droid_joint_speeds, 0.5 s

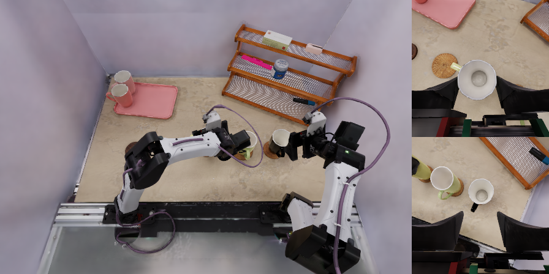R joints -30 50 46 -49 -36 -37, 226 -336 177, 71 26 -66, 34 -94 -1, 85. L joints -63 119 90 -56 -58 -82, 296 -2 102, 78 33 -53, 38 -92 -2, 85. Camera -109 11 851, 48 -1 -88, 0 -100 0

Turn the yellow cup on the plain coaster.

[0.00, 0.00, 0.00, 0.00, 0.00, 0.00, 0.00, -0.04, -0.51, -0.12, 0.19, 0.09, 0.52, 0.00]
